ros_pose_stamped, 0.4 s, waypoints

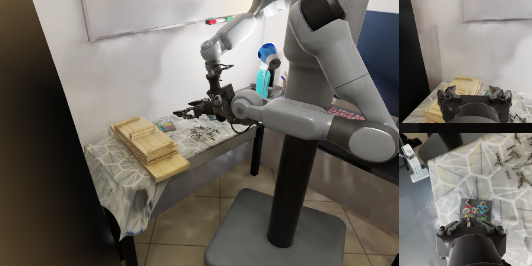R 425 -196 26, -16 -7 -99, 66 74 -16, 10. L 410 200 211, 94 -18 -29, -17 -98 3, 89. Camera -87 1044 682, 39 -77 -51, -89 -45 0
right_pose: {position: {x: 0.4254, y: -0.1956, z: 0.0264}, orientation: {x: -0.358, y: -0.930, z: 0.060, w: 0.062}}
right_gripper: {position: 0.0100}
left_pose: {position: {x: 0.4095, y: 0.2000, z: 0.2108}, orientation: {x: 0.800, y: -0.061, z: 0.593, w: 0.064}}
left_gripper: {position: 0.0894}

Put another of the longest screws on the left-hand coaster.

right_pose: {position: {x: 0.4268, y: -0.1925, z: 0.0407}, orientation: {x: -0.350, y: -0.933, z: 0.059, w: 0.059}}
